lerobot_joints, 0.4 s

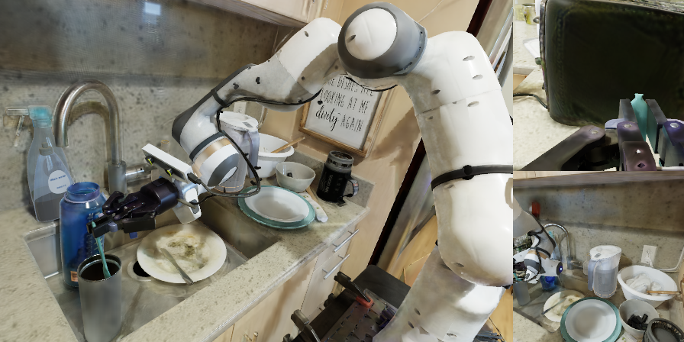R joints -3 37 18 -113 82 106 31, 515 381 296, -17 98 -11, 98 17 3, 14. Camera 39 533 652, 58 -71 -40, -71 -68 17
{"j1.pos": -2.7, "j2.pos": 36.5, "j3.pos": 17.8, "j4.pos": -112.6, "j5.pos": 82.3, "j6.pos": 106.1, "j7.pos": 31.0, "grip.pos": 15}

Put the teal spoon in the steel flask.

{"j1.pos": -1.0, "j2.pos": 48.3, "j3.pos": 15.7, "j4.pos": -105.1, "j5.pos": 80.7, "j6.pos": 106.9, "j7.pos": 28.3, "grip.pos": 0}
